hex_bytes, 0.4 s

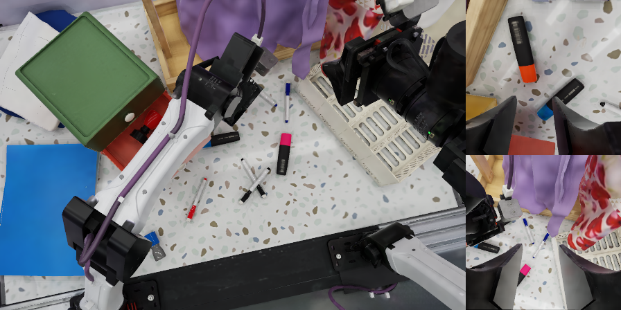R 162 427 229, -42 43 80, 89 0 46, 46. L -24 659 239, 12 91 40, 77 17 -62, 43. Camera 758, 0 98 18, 100 0 0

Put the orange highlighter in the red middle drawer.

8008008008008008007AC7E173B8DA7B38356DA802
